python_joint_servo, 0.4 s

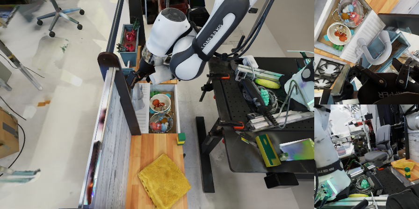R joints 2 40 -2 -113 8 175 42, 692 -5 214, 37 1 -93, 71 65 28, 86. Camera 589 478 815, 3 -54 -84, -100 -5 0
arm.servo_j([0.036, 0.706, -0.033, -1.978, 0.139, 3.053, 0.741])
arm.gripper.move(0.086)

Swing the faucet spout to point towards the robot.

arm.servo_j([0.025, 0.775, -0.024, -1.967, 0.106, 3.100, 0.653])
